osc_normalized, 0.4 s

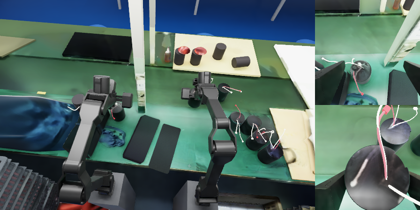R 495 -182 128, 59 2 -81, 3 -100 -1, 72. L 348 218 261, 74 -2 -68, -2 -100 0, 86. Camera -126 -8 934, 55 4 -83, 10 -100 2

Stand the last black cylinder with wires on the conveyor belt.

[0.498, 0.352, -0.204, 0.008, 0.012, 0.082, -0.04, 0.000, 0.000, 0.000, 0.000, 0.000, 0.000, -1.00]
